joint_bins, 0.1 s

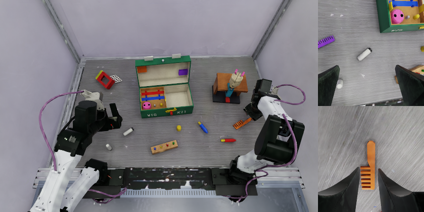R joints -18 89 54 -34 17 37, 288 -433 66, 24 -38 -89, -86 -52 -1, 28. L joints -16 37 49 -49 -2 -20, 204 242 217, 76 -17 -63, -2 -97 24, 87. Camera -159 17 955, 50 2 -87, 0 -100 -2

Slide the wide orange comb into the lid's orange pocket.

128 128 128 128 127 128 83 128 128 128 128 128 128 255
